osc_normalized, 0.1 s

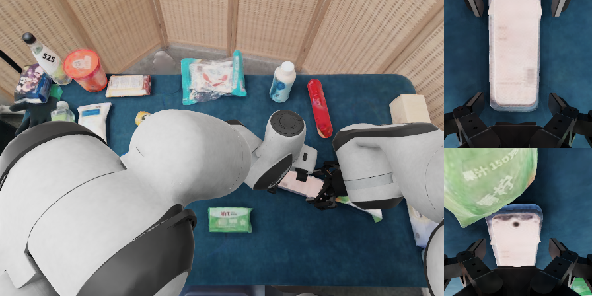R 367 -275 25, 11 44 -89, -96 28 3, 85. L 398 -164 28, -3 -12 -99, -96 27 0, 85. Camera 146 -6 839, 38 2 -92, 5 -100 0

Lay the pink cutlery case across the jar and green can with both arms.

[0.001, 0.000, -0.004, 0.000, 0.000, 0.000, -1.00, 0.000, 0.001, -0.006, 0.000, 0.000, 0.000, -1.00]
